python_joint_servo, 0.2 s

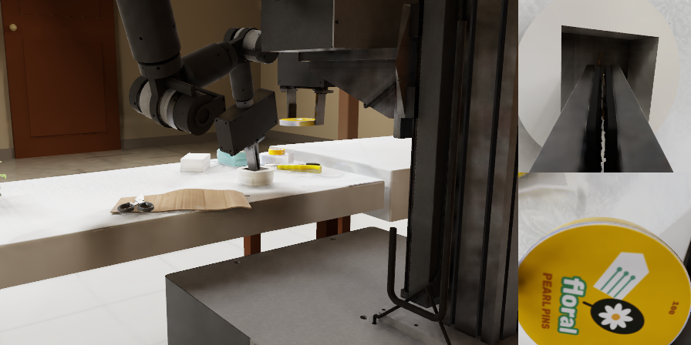R joints 154 -97 35 87 57 -122 -20, 355 -171 150, 1 0 -100, -100 -10 -1, 85. L joints -111 -112 161 -83 -3 87 -90, 377 -36 47, 27 -32 -91, 21 -90 38, 1. Camera -644 644 265, 81 -55 -19, -56 -83 0
right.servo_j([2.694, -1.684, 0.613, 1.515, 0.991, -2.130, -0.351])
right.gripper.move(0.085)
left.servo_j([-1.937, -1.949, 2.805, -1.453, -0.056, 1.526, -1.567])
left.gripper.move(0.001)

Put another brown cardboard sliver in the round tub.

right.servo_j([2.694, -1.689, 0.608, 1.506, 0.989, -2.125, -0.351])
right.gripper.move(0.074)
left.servo_j([-1.939, -1.954, 2.806, -1.436, -0.057, 1.516, -1.564])
left.gripper.move(0.000)
